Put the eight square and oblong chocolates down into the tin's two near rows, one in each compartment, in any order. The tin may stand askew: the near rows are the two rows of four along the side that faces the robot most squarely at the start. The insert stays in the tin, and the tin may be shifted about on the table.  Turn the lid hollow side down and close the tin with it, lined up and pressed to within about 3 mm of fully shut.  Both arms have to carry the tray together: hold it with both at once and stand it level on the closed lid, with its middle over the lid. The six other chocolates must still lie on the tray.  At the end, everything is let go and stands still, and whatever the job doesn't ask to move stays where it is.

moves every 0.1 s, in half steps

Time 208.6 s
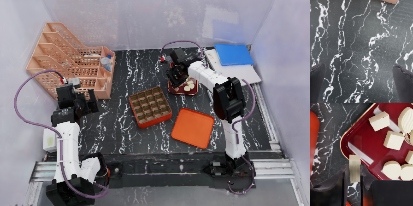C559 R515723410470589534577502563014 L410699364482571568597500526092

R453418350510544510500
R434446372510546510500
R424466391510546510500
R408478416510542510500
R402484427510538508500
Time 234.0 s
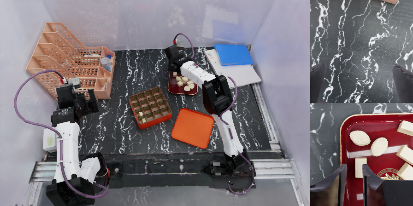C559 R519725449506565576599504489021 L410699364482571568597500526092

R502518498496500499512
R506534497493498497512
R507550495491498496509
R507560495489498494500
R505556493491496496500
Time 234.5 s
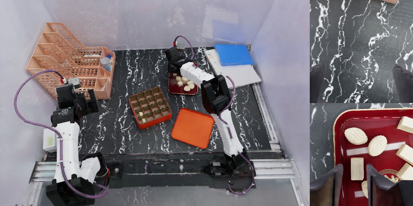C559 R520731448508567574599502488032 L410699364482571568597500526092

R502552491491496496500
R498532492493496497500
R498520492
R498516492
R499512494
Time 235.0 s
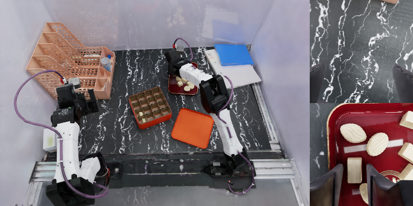C559 R520735448508569572599500488032 L410699364482571568597500526092

R497512494
R497512494
R499512494
R497510494
R497508494
R497508494
R499506494
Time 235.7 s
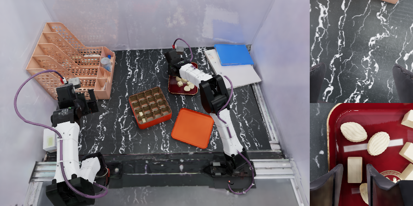C559 R520736448508569572599500489032 L410699364482571568597500526092

R499504496
hold
hold
hold
R500498500502500502494
R500498500502500502494
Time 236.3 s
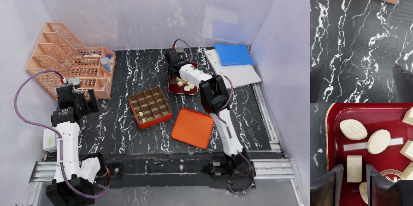C559 R520737447507570571599500490030 L410699364482571568597500526092

R500498500502500500488
R500494500500500500488
R500494498500500500488
R500494498500500500489
R500496498500502500494
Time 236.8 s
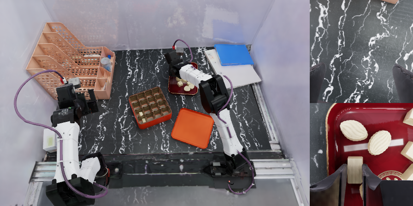C559 R520737448507569572599500490020 L410699364482571568597500526092

R500496498500502500494
R500494498500502500494
R502496500500502500504
R502470500
R502446498
R499414482500498500500
R496384468502494502500
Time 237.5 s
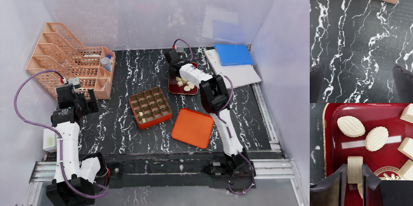C559 R521735446509572569599498490020 L410699364482571568597500526092

R486378429507486505500
R477382394509480506500
R467414354507470507500
R450436347510464508500
R446452348512462510500
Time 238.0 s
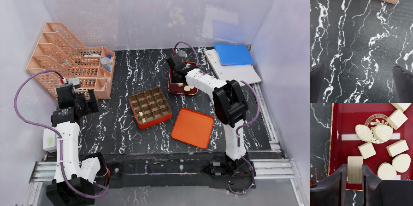C559 R520721420500573569600498502020 L410699364482571568597500526092

R449454353514464511500
R440452361515466513500
R433450366515466513500
R413456378513470514500
R402468385511474512500
